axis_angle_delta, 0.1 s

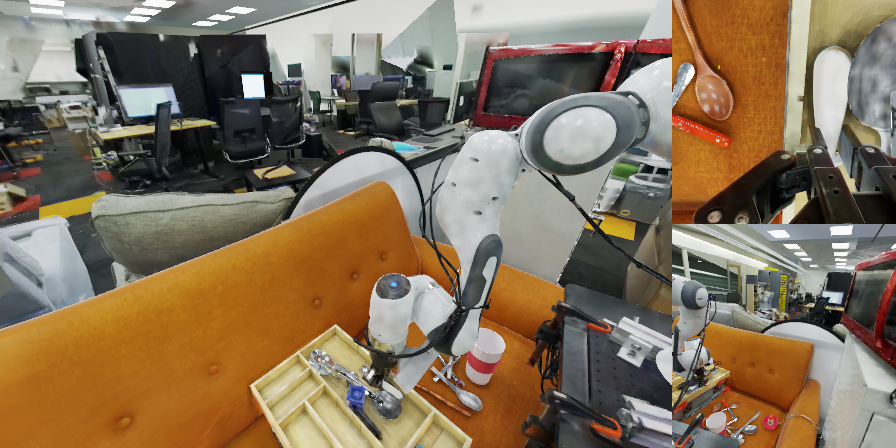R 516 186 185, 3 -1 -100, 16 99 -1, 17. Camera 335 585 903, 54 -68 -49, -79 -61 -3

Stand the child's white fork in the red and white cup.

position: 1.9 -0.1 0.2; rotation: -0.44 0.75 -0.50 0.2; gripper: 0.0
